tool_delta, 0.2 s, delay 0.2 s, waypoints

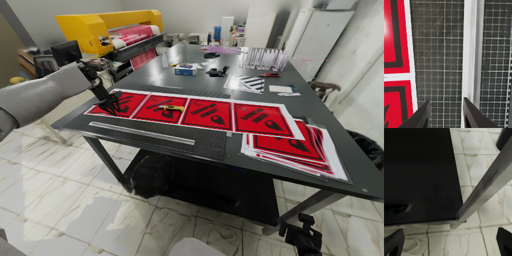R 454 731 153, 37 60 71, 92 -14 -36, 89. L -405 427 586, 31 95 -7, -23 0 -97, 32. Base. Head 24 42. Camera 511, 0 68 74, 100 1 0

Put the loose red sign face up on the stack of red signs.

R500500500500500500500 L421470465501478499505 B500500500 E500500
